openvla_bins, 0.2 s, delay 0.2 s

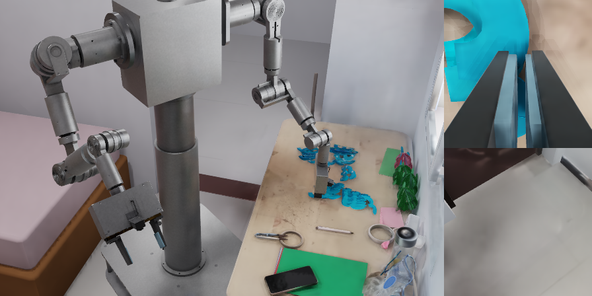R -182 244 1176, 44 89 -10, -79 33 -51, 82. L 389 187 2004, 1 82 57, -14 56 -82, 3. Base. Camera 1307, 0 -83 -56

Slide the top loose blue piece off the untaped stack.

128 128 128 128 128 128 255 128 126 126 128 128 128 4 128 128 128
